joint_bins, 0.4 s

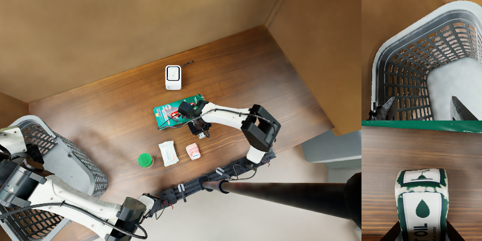R joints 35 106 66 -56 0 32, 243 -82 38, -8 -5 -100, 4 -100 5, 35. L joints 43 90 107 -55 -1 42, 312 548 381, 57 55 -61, 21 -82 -54, 45. Camera 52 100 936, 30 -12 -95, -37 -93 0

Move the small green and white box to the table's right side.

56 94 93 131 128 58 0 128 128 128 128 128 128 114
